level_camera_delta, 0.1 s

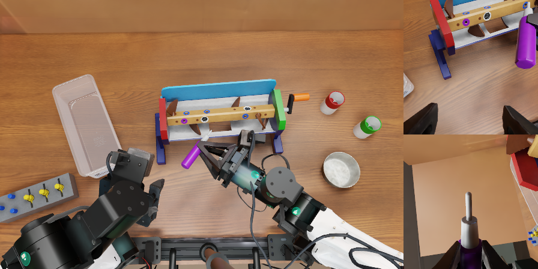R 6 622 189, -83 0 55, -9 99 -15, 18. L -107 588 111, 28 74 61, 94 -9 -32, 53. Camera 917, 1 94 33, 100 -1 0

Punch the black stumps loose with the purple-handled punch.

R500500500500500500485 L545472495518524498488
